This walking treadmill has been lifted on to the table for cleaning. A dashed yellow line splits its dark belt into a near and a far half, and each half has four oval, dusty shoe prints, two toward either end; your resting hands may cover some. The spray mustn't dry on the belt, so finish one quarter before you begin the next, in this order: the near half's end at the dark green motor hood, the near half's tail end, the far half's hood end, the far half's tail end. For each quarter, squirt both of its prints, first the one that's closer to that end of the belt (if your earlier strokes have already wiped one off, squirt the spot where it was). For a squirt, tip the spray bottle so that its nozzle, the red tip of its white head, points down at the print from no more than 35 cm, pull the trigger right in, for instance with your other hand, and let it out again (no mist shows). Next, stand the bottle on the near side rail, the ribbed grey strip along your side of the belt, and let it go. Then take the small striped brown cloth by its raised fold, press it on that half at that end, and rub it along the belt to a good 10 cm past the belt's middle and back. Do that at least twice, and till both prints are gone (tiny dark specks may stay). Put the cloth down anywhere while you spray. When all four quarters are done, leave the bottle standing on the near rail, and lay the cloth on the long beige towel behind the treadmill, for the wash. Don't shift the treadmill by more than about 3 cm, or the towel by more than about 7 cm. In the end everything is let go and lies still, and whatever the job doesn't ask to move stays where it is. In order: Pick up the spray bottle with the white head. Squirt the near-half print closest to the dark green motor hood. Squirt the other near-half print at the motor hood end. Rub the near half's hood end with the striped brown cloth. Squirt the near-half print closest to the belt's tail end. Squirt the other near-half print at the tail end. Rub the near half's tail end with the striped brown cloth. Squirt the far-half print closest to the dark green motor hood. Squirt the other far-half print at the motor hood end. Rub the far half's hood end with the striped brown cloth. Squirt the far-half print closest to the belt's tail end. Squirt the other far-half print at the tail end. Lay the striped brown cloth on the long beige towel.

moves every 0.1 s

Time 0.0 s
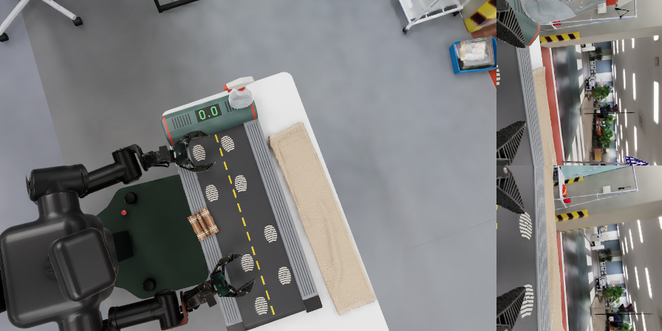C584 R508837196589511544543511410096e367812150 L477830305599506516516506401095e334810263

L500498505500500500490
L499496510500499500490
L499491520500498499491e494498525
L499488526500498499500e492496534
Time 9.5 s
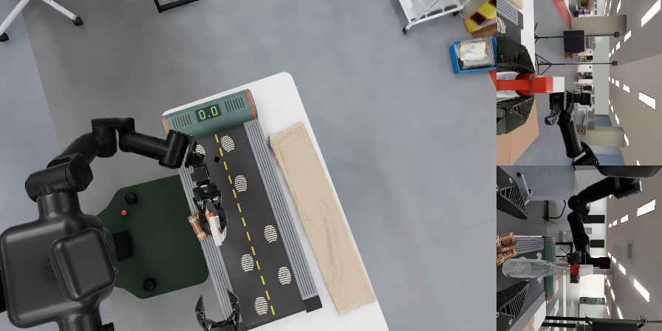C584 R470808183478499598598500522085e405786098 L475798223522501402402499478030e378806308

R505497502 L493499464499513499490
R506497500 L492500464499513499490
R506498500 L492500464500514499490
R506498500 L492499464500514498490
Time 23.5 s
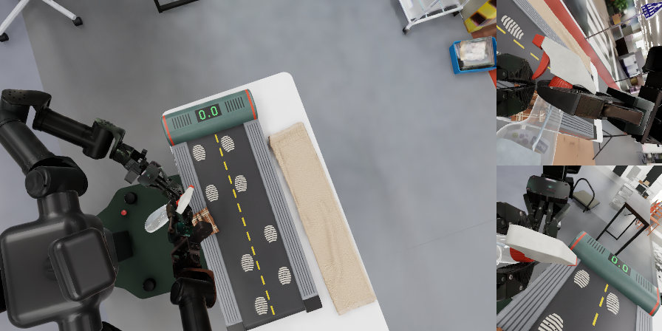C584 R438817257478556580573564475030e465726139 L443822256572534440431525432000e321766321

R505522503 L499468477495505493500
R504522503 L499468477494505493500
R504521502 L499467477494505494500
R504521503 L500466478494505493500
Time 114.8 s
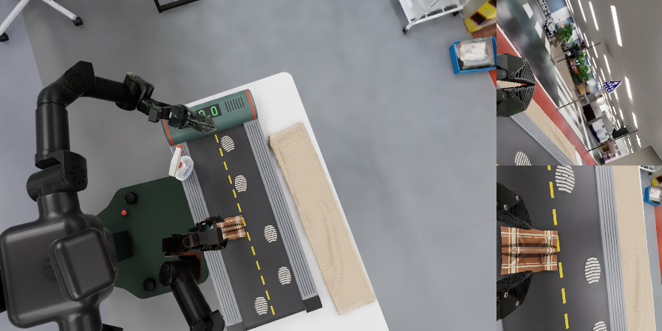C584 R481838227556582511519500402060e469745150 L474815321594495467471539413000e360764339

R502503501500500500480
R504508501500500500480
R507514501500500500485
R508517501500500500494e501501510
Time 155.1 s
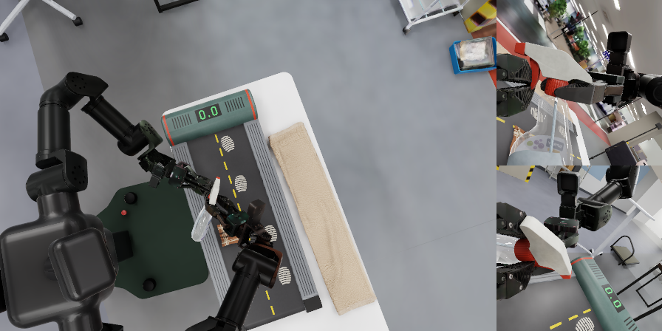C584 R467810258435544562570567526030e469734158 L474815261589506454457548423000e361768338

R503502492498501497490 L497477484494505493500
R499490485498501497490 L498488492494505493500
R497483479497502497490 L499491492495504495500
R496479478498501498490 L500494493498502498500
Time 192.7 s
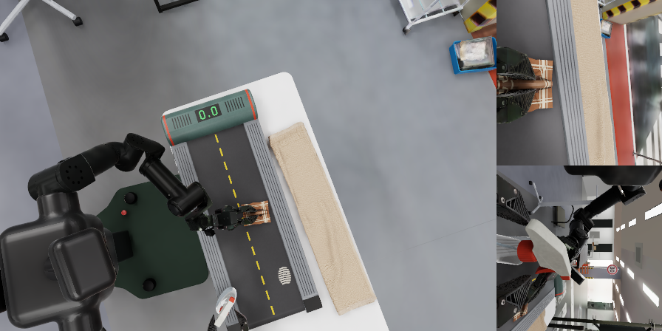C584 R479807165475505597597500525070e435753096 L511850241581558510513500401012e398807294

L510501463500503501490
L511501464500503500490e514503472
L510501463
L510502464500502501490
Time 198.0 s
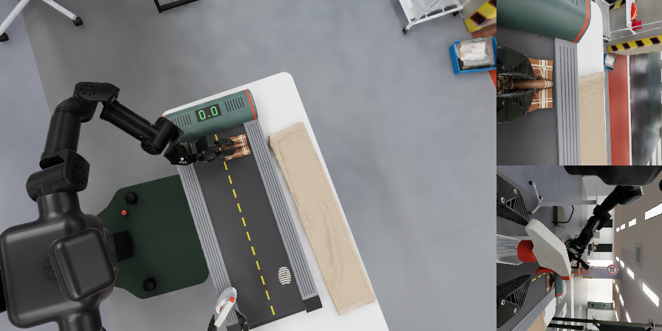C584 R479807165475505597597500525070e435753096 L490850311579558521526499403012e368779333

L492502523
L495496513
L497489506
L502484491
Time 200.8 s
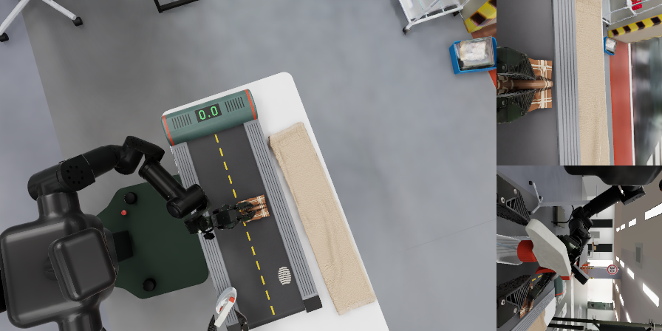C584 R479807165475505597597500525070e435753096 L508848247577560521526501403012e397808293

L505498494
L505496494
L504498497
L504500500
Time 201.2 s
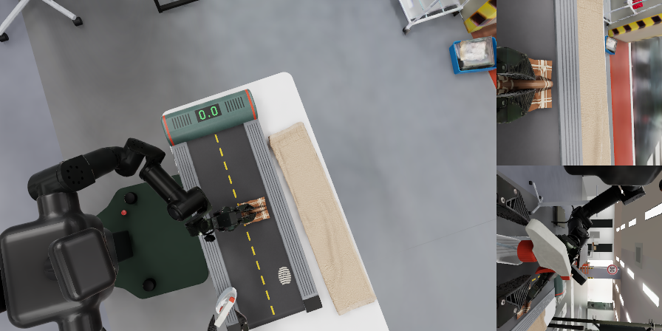C584 R479807165475505597597500525070e435753096 L509849245578559521526500403012e398808291

L504501500
L503499500500500499534
L502498500500500499534
L501497501500500499528
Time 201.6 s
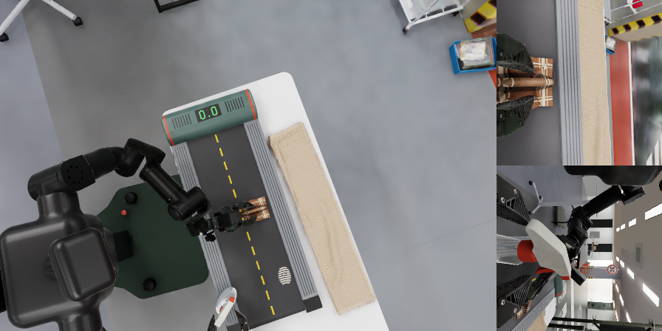C584 R479807165475505597597500525070e435753096 L509850245578559521526500403038e398808291

L502497501500500499511
L503495501
L503495500
L502495501
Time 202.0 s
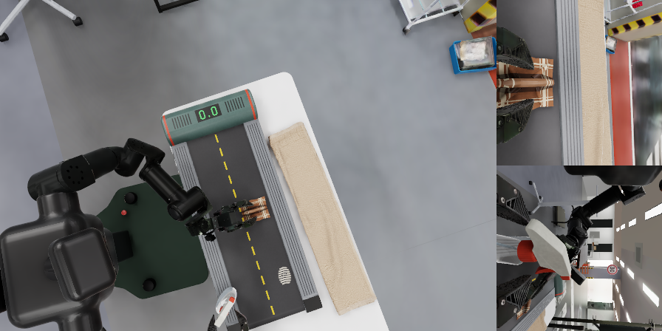C584 R479807165475505597597500525070e435753096 L509850245578559521525500403044e397808291

L502496501
L502497501
hold
hold
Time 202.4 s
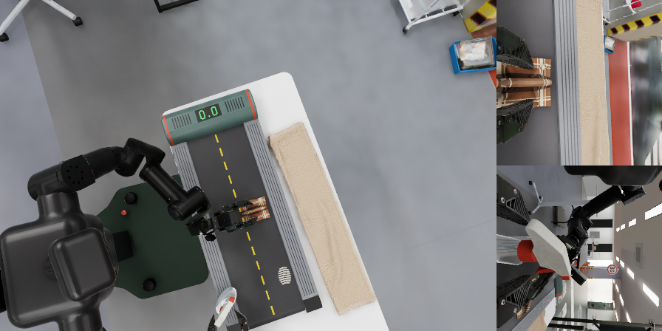C584 R479807165475505597597500525070e436753096 L510849245578559521526500403044e398808291

hold
hold
R500500502500498500480
R501499504500497500480
R501500504500498500460
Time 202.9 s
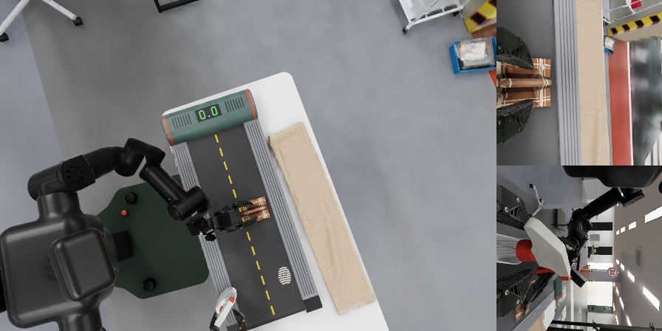C584 R478807166473505596596500527056e436753097 L510849245578559521526500403044e398808291

R501500502500499500460
R500500501500500500460
R500500501500500500469
R500500500500500500471
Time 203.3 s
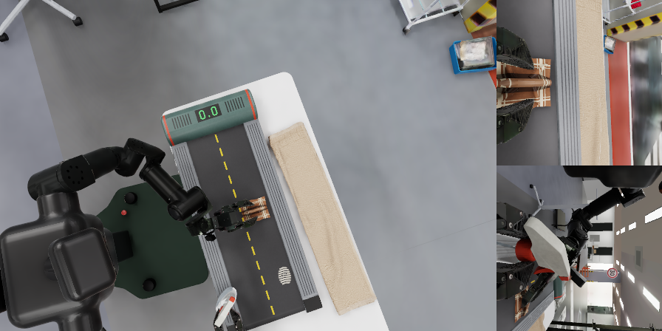C584 R479807166472505596596500528030e437753097 L510849245578559521526500403044e398808291

R500500500500500500471
R500500500500500500471
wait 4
R500495500 L498495499
R499490500 L496490499
R496485496499501501490 L494483494500501499460
R491484493497502502490 L493479492500502498460
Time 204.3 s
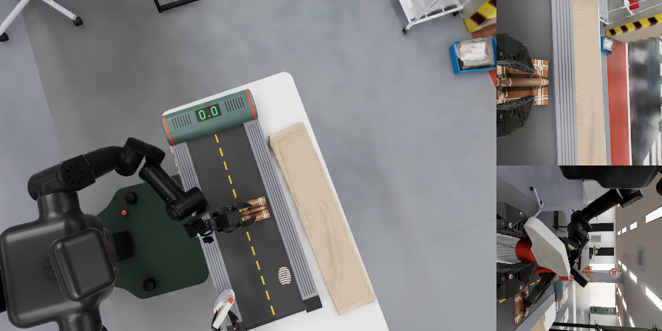C584 R477804165472507596596503528030e432750094 L508844244579558521526500403025e397808291

R484488488495504503490 L493480482500506496466
R478492485493504504490 L493484476501509494485
R475495483492505506490 L492489468502511493500
R476493483491506505490 L492491465502512492500
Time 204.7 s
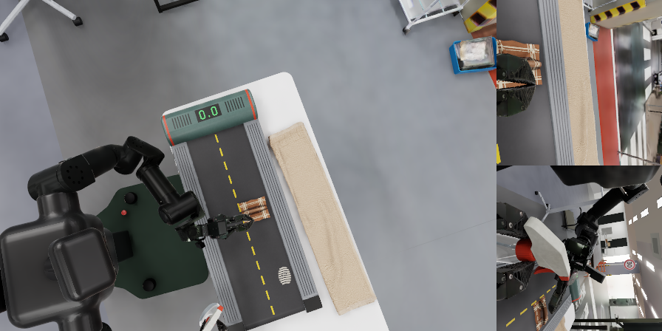C584 R466804158477518596597515521030e412748085 L506836234586549512514500401000e396808293

R478492482489507506490 L491493463501513491500e492504499
R481491483488508506490 L491494464501512491500e492504499
R487491485487507506490 L490496464501512492500
R490492486486507508490 L491494464502513492500
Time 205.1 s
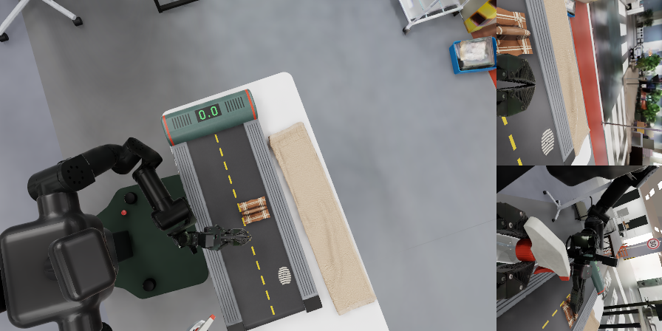C584 R459803150484534593595529505030e391747083 L504832220593536497496501400000e394809293

R498492488486507508490 L491493466502513491500
R503492490486507508490 L491492465502514491500
R512490494485507508490 L491494465502514491500
R517489496485507508490 L492492466502514490500
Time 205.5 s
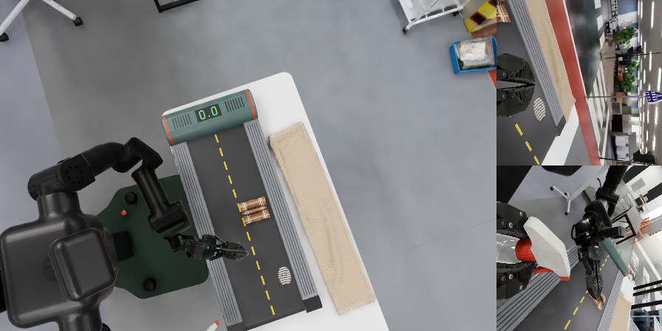C584 R461801146488552585590542486030e388743083 L501827205595522478477505403000e395808293

R524488501486505507490 L491494467502514490500
R528489503487505507490 L491494467503514490500e500501498
R529489504489505506490 L491494467503514490500e501501497
R528489504491505505490 L490493466502514490500
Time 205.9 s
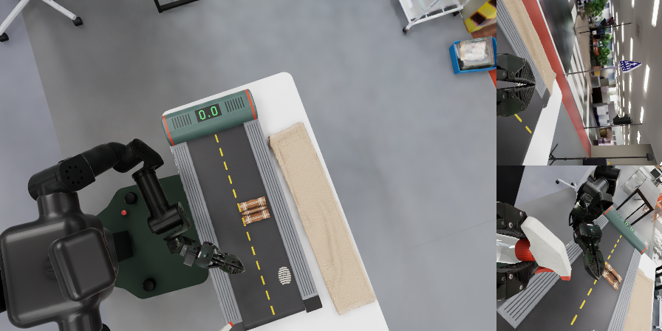C584 R472798146488565575583548471030e400740083 L497823191591507460459513410000e396808293

R520492504494503503490 L490493467502515489500
R513494503497501501490 L491492467502516489500
R506497500 L492493469503515489500
R503498500 L492492470503515488500
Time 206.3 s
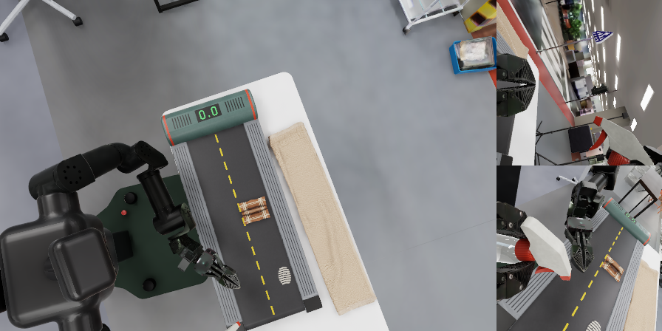C584 R476796147488568572581549467030e406740083 L494818178580493440443524421000e401806291

R501498500 L491493471502515489500
L492494472502515489500
L492493473503515488500
L493493475503515488500
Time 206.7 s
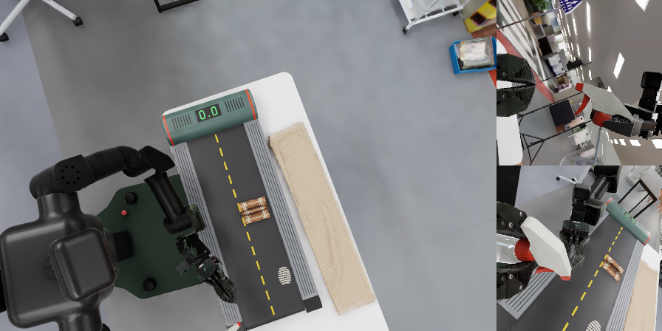C584 R476796147488568572581549467030e406740083 L489813166562482423432537436000e407804287

L494492475503514490500e514496483
L496492475503512490500e514496480
L500489475501508493500
L504491477501504496500
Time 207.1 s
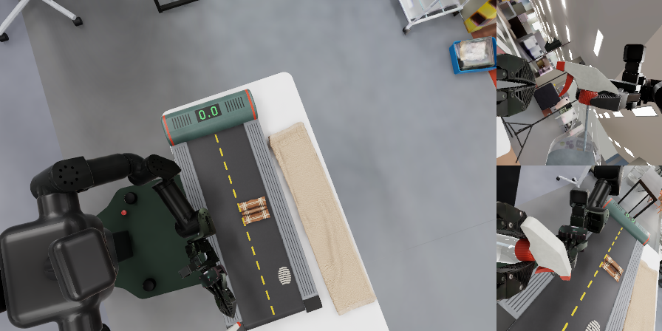C584 R476796147488568572581549467030e406740083 L488809156547478415428547448000e413803279

L502493483500503498500
L502495486
L504496488
L502495488
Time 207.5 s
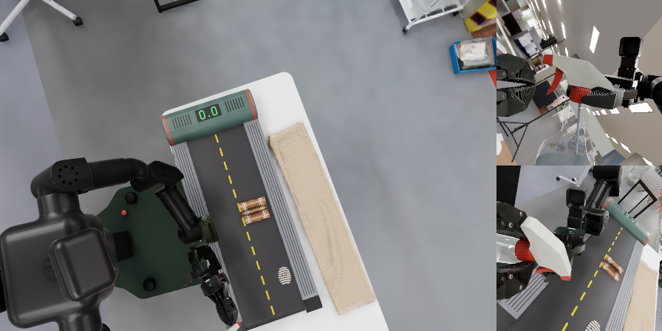C584 R476796147488568572581549467030e406740083 L489806149545477414428548449000e415801274

L503497491
L503498493
L502499496
L501499496
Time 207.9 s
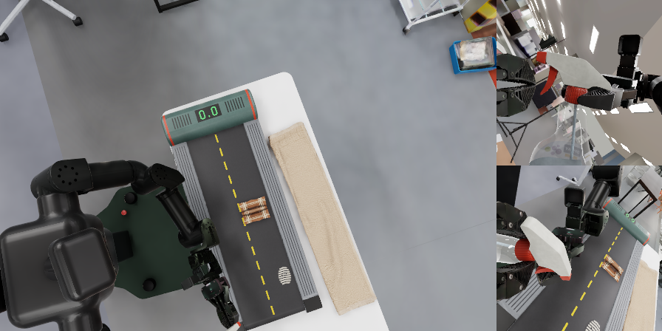C584 R476796147488568572581549467030e406740083 L489805147545476414428548449000e416801272

L502499494
L502497493
L502498495
L501500498
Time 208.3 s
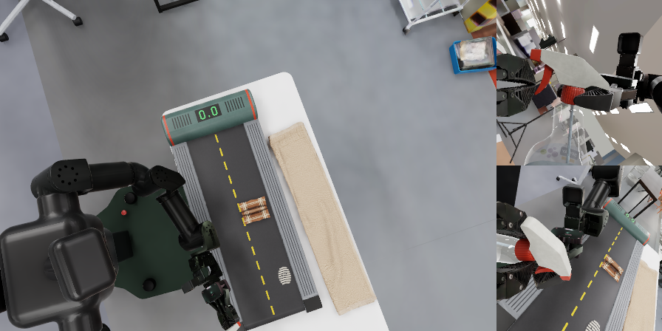C584 R476796147488568572581549467030e406740083 L490803145545477414428548449000e417801270

hold
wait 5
R505505501502502499490
R510510501504504497490
R510514500502503499490
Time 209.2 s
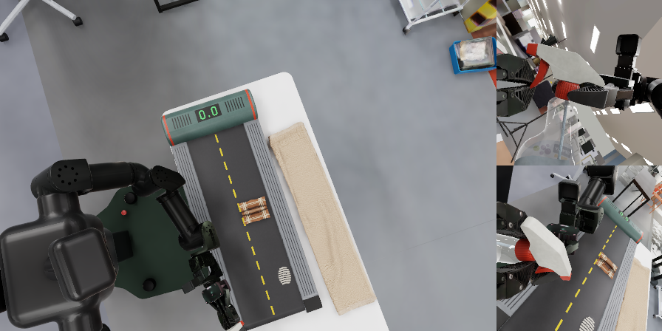C584 R479797148492566575581548467030e406740083 L490804145545477414428548450000e417801270

R508515500
R509517502498500500490 L498497499
R509518501 L496493496
R510519500497500500490 L493490494
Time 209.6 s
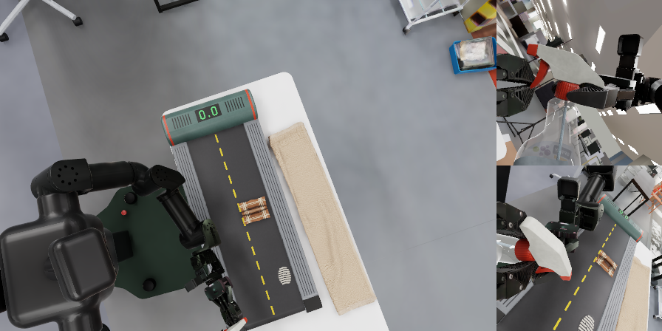C584 R481801149491565575581548468030e409741084 L493808147548480414428548449000e417801271

R510520500 L491486492497502498500
R511522500497500500490 L488483491497503498500
R512523499497501500490 L485479488496504498500
R512522498497501500490 L483474486495505497500
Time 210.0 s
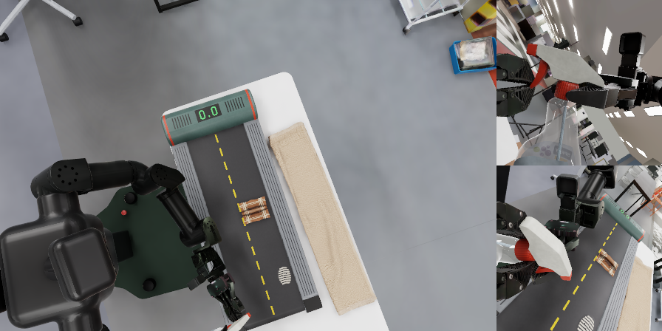C584 R485805151489565575581550469030e414741085 L496813149551484415429548448000e416801272

R512520496496502499490 L480470483494506497500
R512520496496502499490 L479468482493506496500
R510518495496502499490 L479468482493506496500
R509517494496502499490 L478467481493507496500
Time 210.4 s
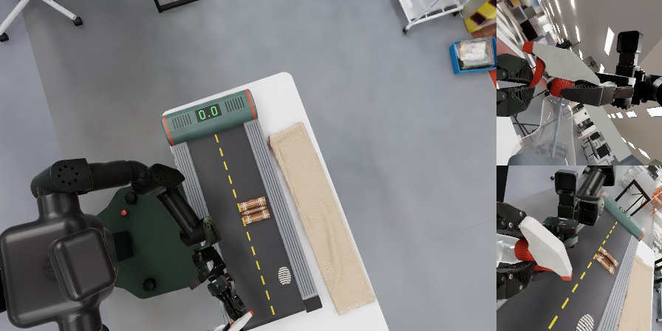C584 R487808152488564576581550470030e417742086 L496814150552485416430548448000e416801272

R510517494496502498490 L477465480493507496500
R511518494496502498490 L477464480493507496500
R512519494496502499490 L477464480493507496500
R510518493496502499490 L477464480493507496500
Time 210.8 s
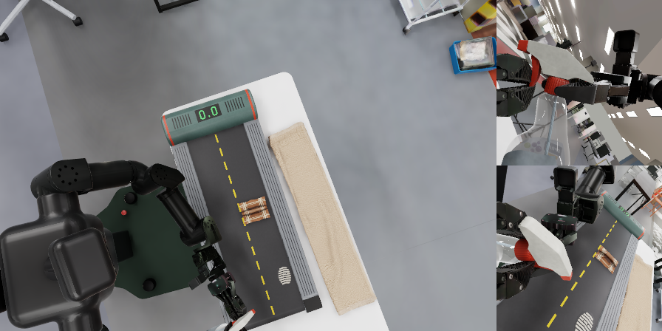C584 R488809153488564576581550470030e419742087 L497814150552485416429548448000e416801272

R508516493496502499490 L477463480493507496500
R507514492496502499490 L477463480493507496500
R506513492496502498490 L477463479493507495500
R506513492496502498490 L476463479493507495500
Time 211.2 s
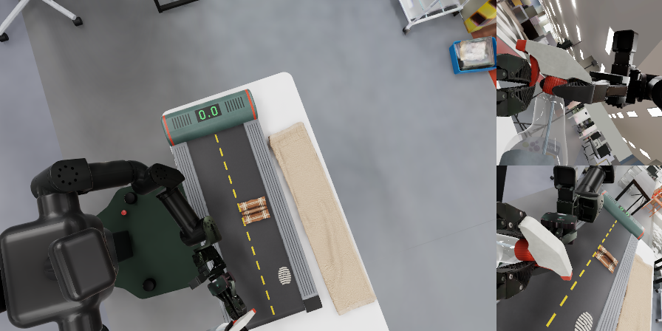C584 R489810153488564576581550470030e420742087 L497814150552486416429548448000e416801272

R506513492495502499490 L476463479493507495500
R506513492495502499490 L476463479492507496500
R506513492496502498490 L477463479492507496500
R506513492496502498490 L477463479492507496500
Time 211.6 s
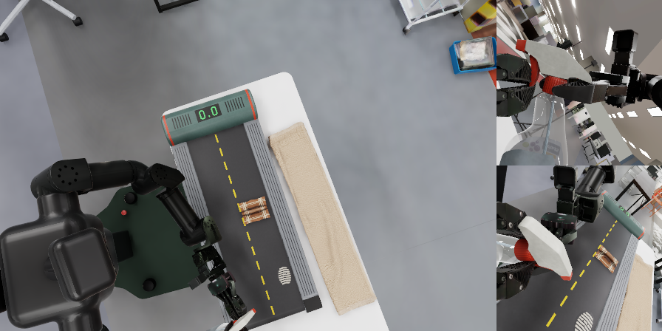C584 R489810153488564576581550470030e420742087 L497814150552486416429548448000e416801272

R506513492496502498490 L476463479493507495500
R506513491495502499490 L476463479493507495500
R506513491495502499490 L476463479493507496500
R506512492496502498490 L476462479492507496500
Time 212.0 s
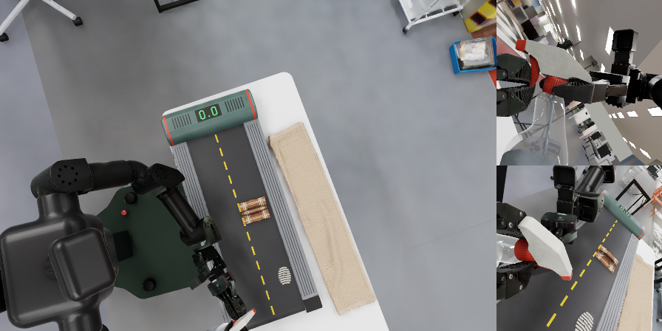C584 R489810153488564576581550470030e420742087 L497814150552486416429548448000e416801272

R506512492496502498490 L476462479492507496500
R505512492496502498490 L476462479492507495500
R505512492496502499490 L476463479492507495500
R506513492496502499490 L476463479493507496500
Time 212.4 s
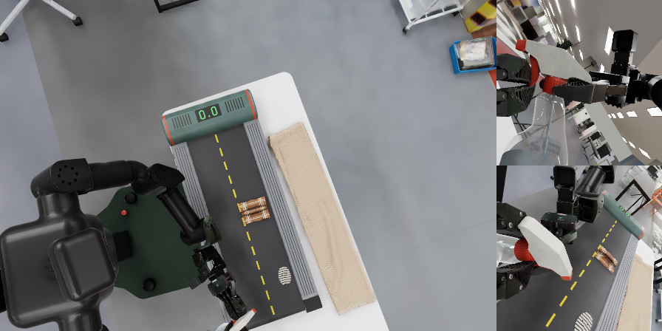C584 R489810153488564576581550470030e420742087 L497814150552485416430548448000e416801272

R506513491495502499490 L476463479493507496500
R505513491495502499490 L476463479492507496500
R505512492496502498490 L476462479492507495500
R505512492496502498490 L476462479492507495500
